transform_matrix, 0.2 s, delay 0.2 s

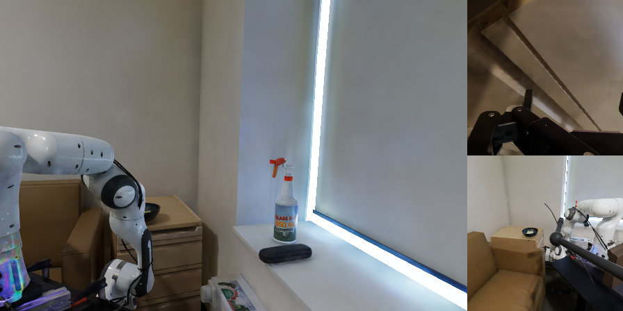R 648 149 -193, 93 35 -13, 29 -44 85, 90. Camera -379 -817 498, 89 45 -11, 46 -89 3
matrix: -0.242 0.289 0.926 0.648 0.827 -0.438 0.353 0.149 0.507 0.852 -0.133 -0.193; gripper: 0.090

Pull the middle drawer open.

matrix: -0.244 0.287 0.927 0.659 0.834 -0.427 0.351 0.162 0.496 0.858 -0.135 -0.191
